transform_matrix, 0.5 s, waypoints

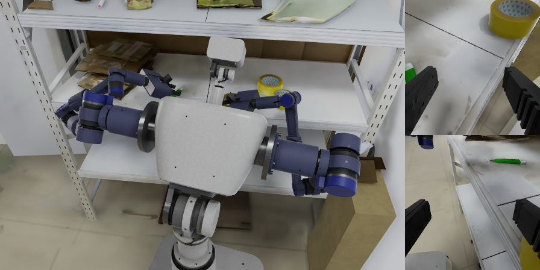R 476 47 94, 10 91 -40, 99 -12 -1, 60. L 503 252 117, 60 -58 -56, -71 -70 -3, 47. Base. Camera -603 -211 981, 70 22 -69, 30 -96 0
right matrix: 0.054 0.993 0.103 0.476 0.398 -0.116 0.910 0.047 0.916 -0.008 -0.402 0.094; gripper: 0.060
left matrix: 0.375 -0.710 0.596 0.503 -0.414 -0.704 -0.577 0.252 0.829 -0.030 -0.558 0.117; gripper: 0.047
base: 0.000 0.000 0.000

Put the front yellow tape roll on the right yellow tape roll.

right matrix: 0.062 0.991 0.122 0.501 0.407 -0.136 0.903 0.046 0.911 -0.007 -0.412 0.104
left matrix: 0.369 -0.702 0.610 0.508 -0.409 -0.712 -0.571 0.250 0.835 -0.039 -0.549 0.126
